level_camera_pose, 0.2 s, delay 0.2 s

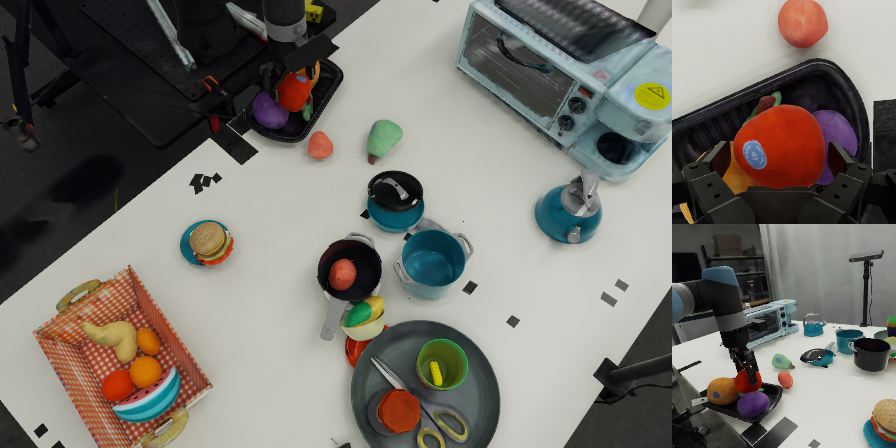R -92 880 777, 0 100 0, -77 0 -63, 85. Camera 971, 0 89 46, 100 0 0
R477720444500600500423500437085

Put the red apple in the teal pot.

R477721444500600500423500437045
